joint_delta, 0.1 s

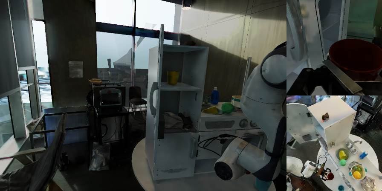R joints -2 26 -14 -139 -114 119 -13, 446 -327 -220, 23 -92 -30, -97 -25 1, 74. Camera 53 493 282, 88 -42 -21, -42 -91 3

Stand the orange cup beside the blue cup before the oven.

R480593498572481497538460
